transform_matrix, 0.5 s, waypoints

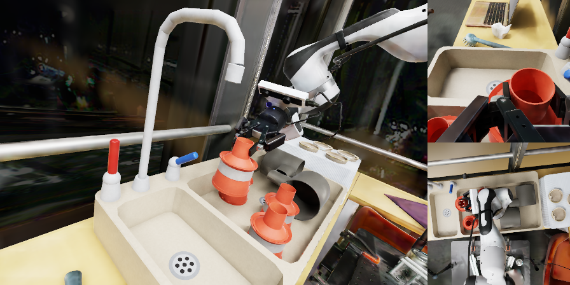R 597 157 255, -12 88 -46, 99 14 1, 47. Camera 313 576 428, 64 -69 -34, -66 -72 23
matrix: -0.075 0.990 -0.118 0.597 0.451 0.140 0.882 0.157 0.890 0.013 -0.457 0.255; gripper: 0.047

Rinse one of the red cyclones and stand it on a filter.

matrix: -0.117 0.932 -0.344 0.563 0.368 0.363 0.856 0.225 0.922 -0.026 -0.385 0.282; gripper: 0.006
